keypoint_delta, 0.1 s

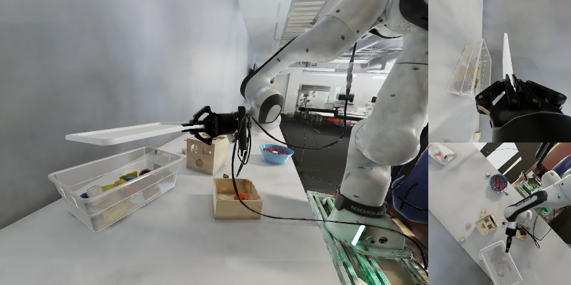R -85 124 561, -93 7 -36, -10 -99 7, 13. Camera 358, 2 29 96, 100 -6 0

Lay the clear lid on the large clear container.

R479517469498485499501510497
